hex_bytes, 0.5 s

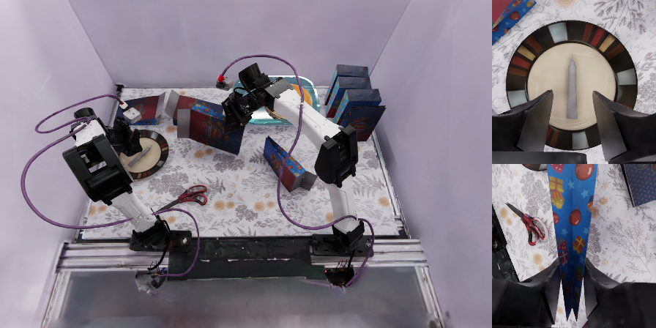R -49 741 565, -73 68 8, 40 33 86, 25. L -399 850 563, 41 73 55, 79 2 -61, 54. Camera 942, 1 87 49, 100 -1 0

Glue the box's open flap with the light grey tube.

7EF80880885B7E7626FFF7377BC8487F68287C069D
